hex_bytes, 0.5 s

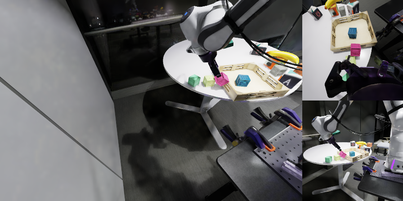R 334 398 577, 60 79 6, -9 14 -99, 88. Camera 543, -6 72 69, 100 8 0

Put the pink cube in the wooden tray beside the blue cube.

7DF7D78948188027CD013
